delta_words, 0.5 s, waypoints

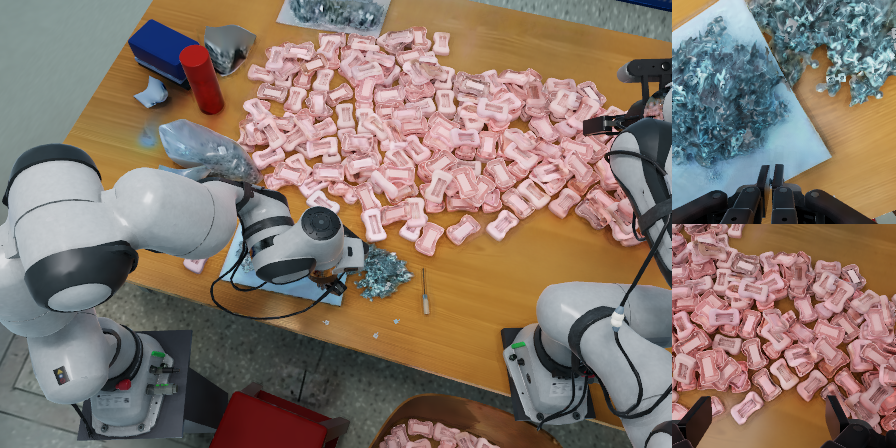R 527 817 589, -2 88 47, 100 0 4, 90. L -33 1166 395, -1 100 2, 74 2 -67, 7. Camera 1225, 0 90 43, 100 0 0

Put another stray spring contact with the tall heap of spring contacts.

L left 25 down 10 away 20 tipnear 1 ccw 11 tipright 1 close 7
